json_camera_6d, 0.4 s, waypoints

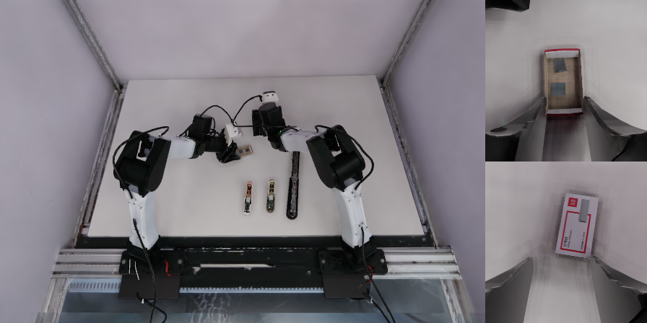R 87 -146 1136, -14 -46 87, 98 -17 7, 55. L -23 -37 1095, 84 4 54, 27 83 -48, 35. Camera 957, -3 -49 -87
{"right": {"position": [0.087, -0.146, 1.136], "rotation": [-0.117, -0.869, -0.480, 0.983, -0.170, 0.068], "gripper": 0.055}, "left": {"position": [-0.023, -0.037, 1.095], "rotation": [0.471, -0.550, -0.690, 0.269, 0.834, -0.481], "gripper": 0.035}}

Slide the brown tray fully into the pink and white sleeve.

{"right": {"position": [0.095, -0.166, 1.145], "rotation": [-0.022, -0.848, -0.530, 1.000, -0.016, -0.016], "gripper": 0.055}, "left": {"position": [-0.023, -0.037, 1.095], "rotation": [0.468, -0.551, -0.691, 0.267, 0.833, -0.484], "gripper": 0.032}}
